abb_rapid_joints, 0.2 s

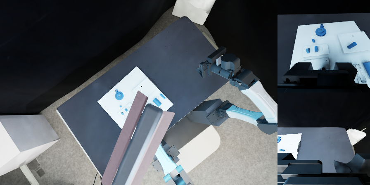R joints -1 72 71 -42 1 0, 332 -256 231, 74 -2 -67, -2 -100 0, 74. L joints -3 85 36 2 0 0, 337 229 28, 68 -4 -73, -5 -100 0, 21. Camera 355 200 1075, 10 -8 -99, -62 -78 0
T_ROB_R: MoveAbsJ [-0.8,71.6,71.5,-42.3,0.6,0.3], vmax, fine, tool0;
T_ROB_R: g_MoveTo 74.0;
T_ROB_L: MoveAbsJ [-3.4,84.9,36.0,2.0,-0.2,-0.4], vmax, fine, tool0;
T_ROB_L: g_MoveTo 21.4;

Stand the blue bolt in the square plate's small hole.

T_ROB_L: MoveAbsJ [-3.3,83.1,37.9,-0.7,-0.1,-0.7], vmax, fine, tool0;
T_ROB_L: g_MoveTo 21.7;
